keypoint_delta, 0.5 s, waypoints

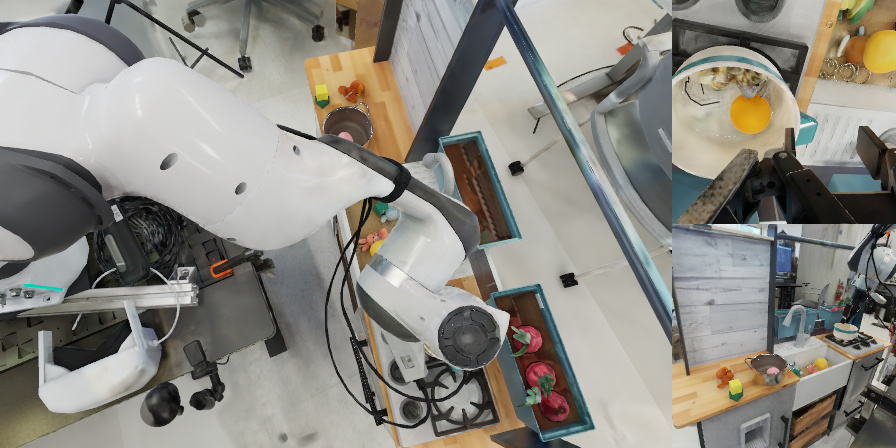R 186 742 93, 14 96 22, -43 -15 89, 49. Camera 883, 0 95 32, 100 0 0

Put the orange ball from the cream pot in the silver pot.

R528514447506497522492497504
